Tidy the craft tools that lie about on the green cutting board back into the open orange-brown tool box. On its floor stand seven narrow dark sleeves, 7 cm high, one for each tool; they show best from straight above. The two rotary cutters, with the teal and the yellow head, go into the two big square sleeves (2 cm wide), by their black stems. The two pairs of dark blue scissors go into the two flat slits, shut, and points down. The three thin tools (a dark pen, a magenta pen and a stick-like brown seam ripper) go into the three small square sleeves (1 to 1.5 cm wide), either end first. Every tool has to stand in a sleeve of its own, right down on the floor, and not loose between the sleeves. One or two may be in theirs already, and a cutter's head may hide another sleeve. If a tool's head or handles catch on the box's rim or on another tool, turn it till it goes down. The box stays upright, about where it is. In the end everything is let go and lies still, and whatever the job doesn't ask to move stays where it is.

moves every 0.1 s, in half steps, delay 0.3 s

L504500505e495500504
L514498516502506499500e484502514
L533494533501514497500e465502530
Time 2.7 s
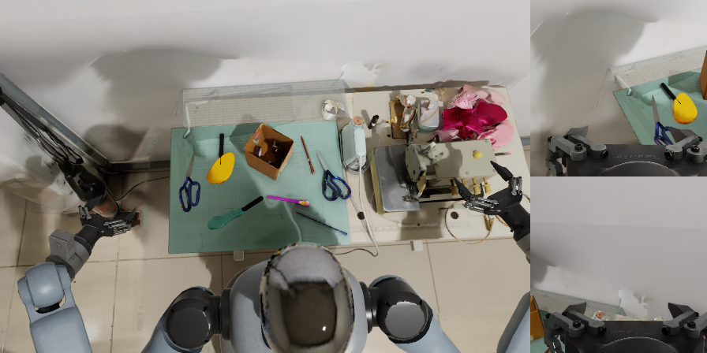C573 R631722322459529587591502542103e630738180 L405759308524558578595502469104e418730167

L547490548502522495500e447500547
L561486560502526495500e434498562
L572484568502530495500e428496576
L585480573503536496500e422490592
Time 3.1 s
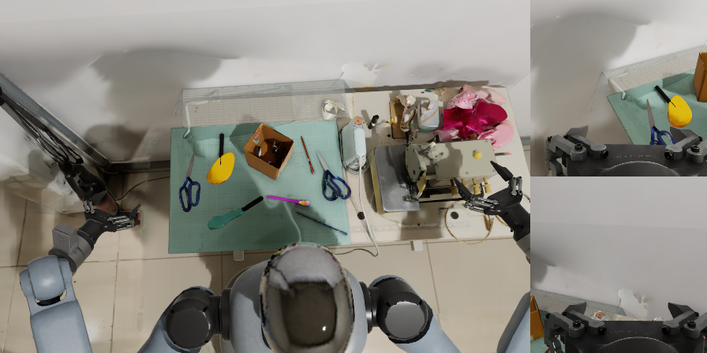C573 R631722322459529587591502542103e630738180 L411758314532557576592501460104e412729173

L593478571501540497500e422480606
L602478567498540501500e425468617
L605478563497542504500e432458627
L611478556496544506500e441446636
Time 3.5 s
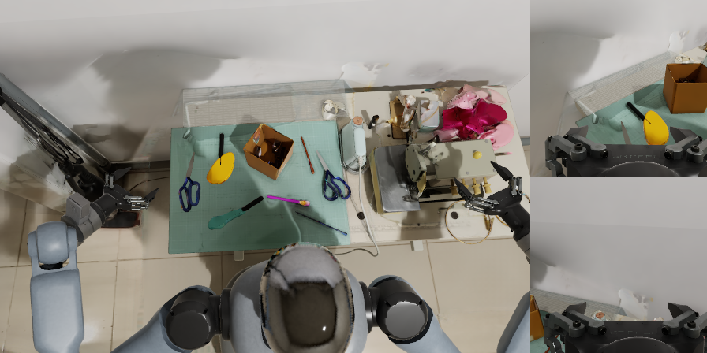C573 R631722322459529587591502542103e630738180 L429755328552555566579499439104e397726190

L605478550494542510500e455434639
L603480540493540512500e470422638
L595484533492536517500e485414633
L587492525492534519500e500410626
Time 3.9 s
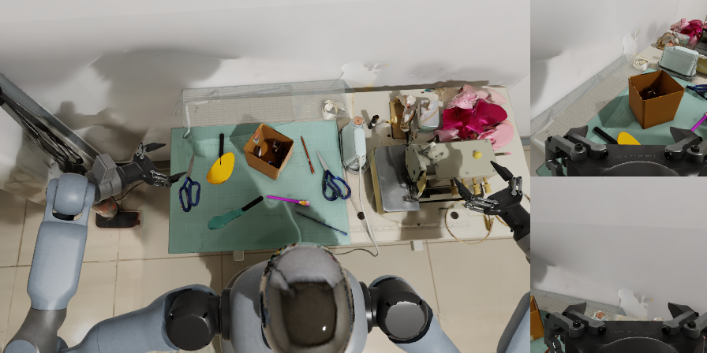C573 R631722322459529587591502542103e630738180 L451750339566560545557499418104e386716217

L576490520492532521500e515402617
L564488518493528523500e527400604
L553494515493524523500e536404591
L544496513496520524500e543410577
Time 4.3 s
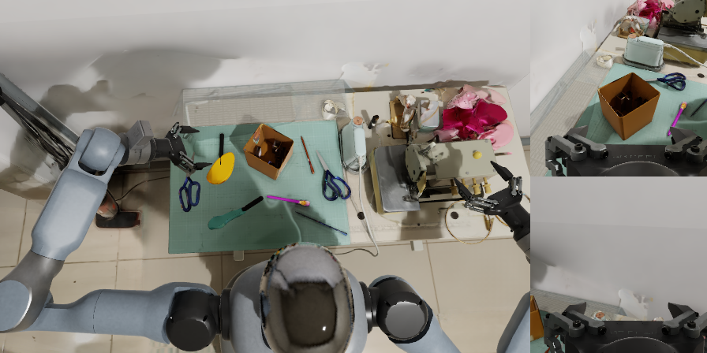C573 R631722322459529587591502542103e630738180 L470748343567570524534500406104e384698242

L532496511497516521500e544420561
L527494510498514519500e544432550
L518496509497510517500e538446538
L512496506499506512500e530460526
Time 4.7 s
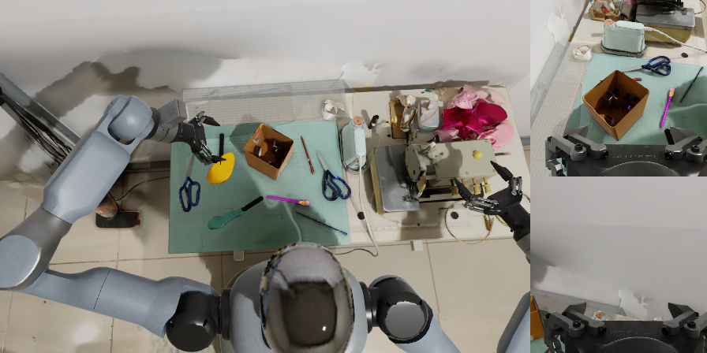C573 R631722322459529587591502542103e630738180 L480747345557581511519500402104e391681259

L504498505499502507500e517476512
Le507490506
hold
hold
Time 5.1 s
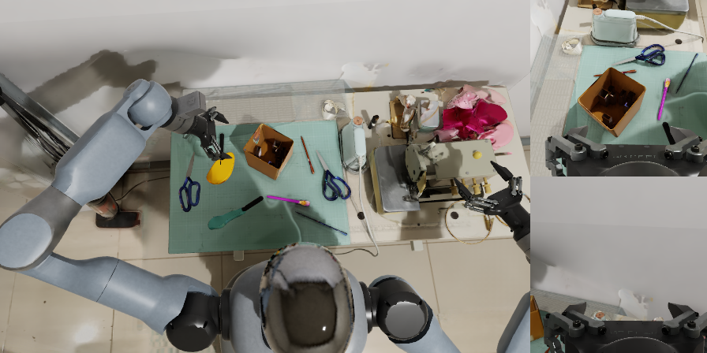C573 R631722322459529587591502542103e630738180 L483747346550586507513500401104e397672265

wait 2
R480510509496494497500e511494508
R429538531490480489500e538480529
R358576547482460480500e569462556
R300608541476442472500e590446583
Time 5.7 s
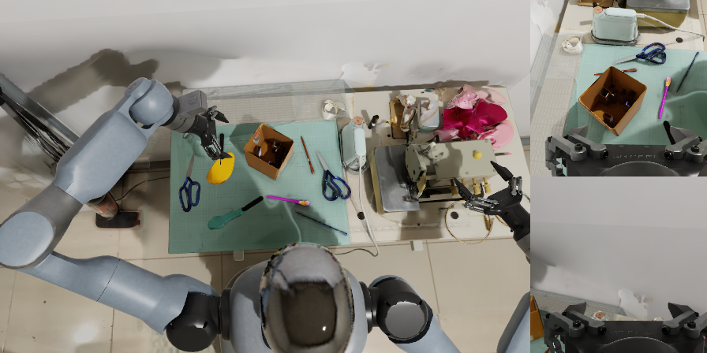C573 R631722322459529586591502542103e633736183 L483747347550586507514500401104e398671266

R273628512473432466500e595436608
R274634472473430466500e587434618
R301624439477434471500e567440614
R349600428483446477500e546452598
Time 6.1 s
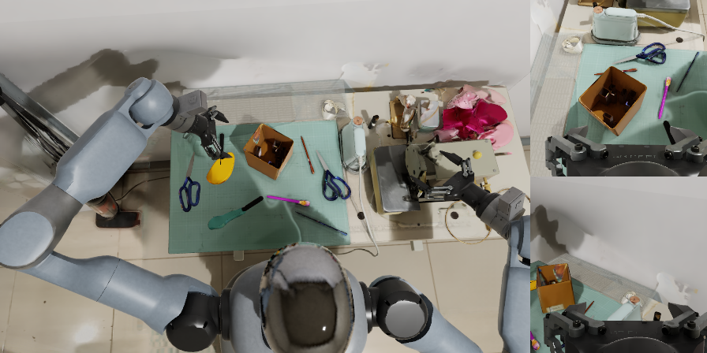C573 R596742330440551562570495571103e646729196 L483747347550586507514500401104e398671266

R409562443490466487500e525470563
R463524473496486495500e510488526
R492506493
hold
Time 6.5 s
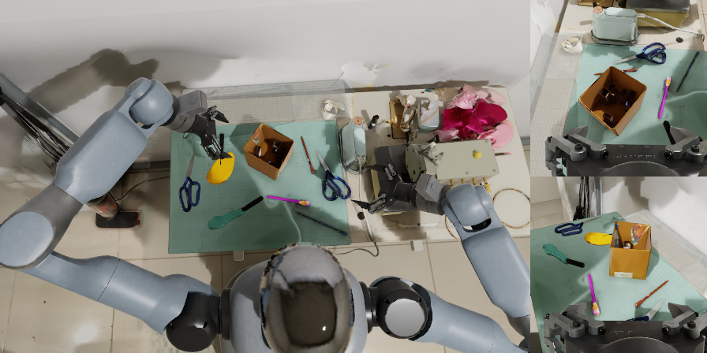C573 R565762319433567531538496592103e657719214 L483747347550586507514500401104e398671266

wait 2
R493510503500498500500e504494514
R476534511499492498500e513484542
R459566515496486497500e521470581
R447596514494484496500e521460610
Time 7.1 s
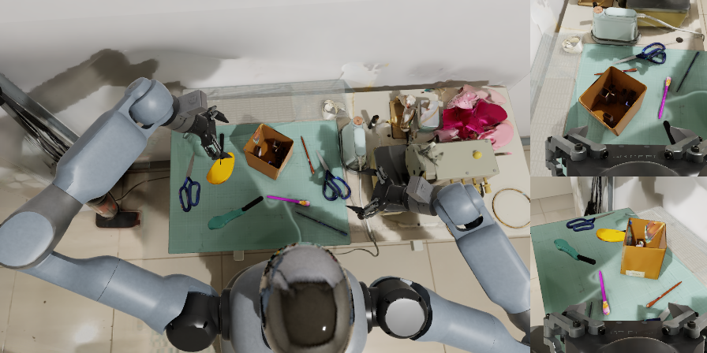C573 R564763318432568529537496593103e659717219 L483747347550586507514500401104e398671266

R444618502493482494500e513454626
R450628488492482493500e504452631
R464624479491486491500e494458622
R480604476491490491500e489468598
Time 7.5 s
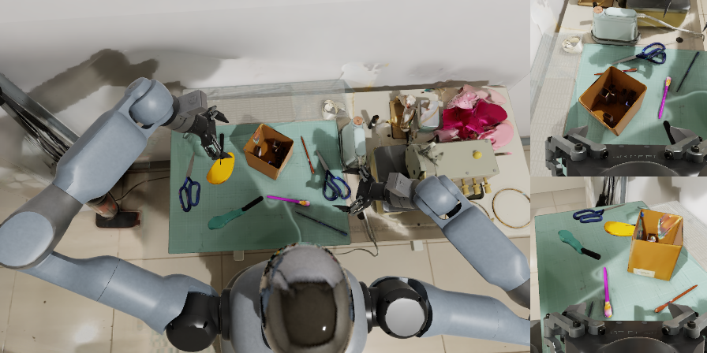C573 R553780321431570520526497597103e661711236 L483747347550586507514500401104e398671266

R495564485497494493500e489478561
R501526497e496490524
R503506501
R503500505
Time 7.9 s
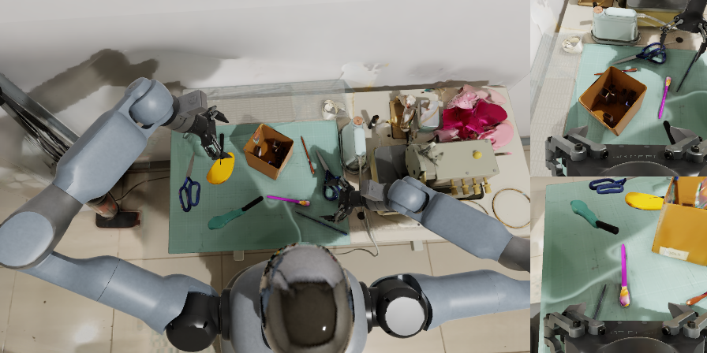C573 R548800317434574512518501598103e660704255 L483747347550586507514500401104e398671266

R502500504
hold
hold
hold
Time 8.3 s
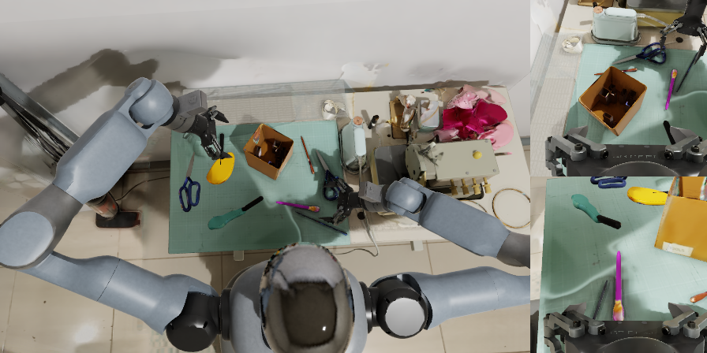C573 R548801316434574512518500598103e660703257 L483747347550586507514500401104e398671266

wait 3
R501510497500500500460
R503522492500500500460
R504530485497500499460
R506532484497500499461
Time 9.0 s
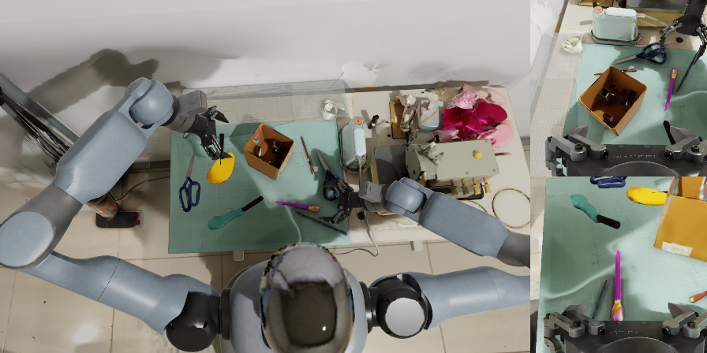C573 R548801317434574512518500598095e660703257 L483747347550586507514500401104e398671266

R504530485500500500473
R506530484500500500484
R487536491
R473540499
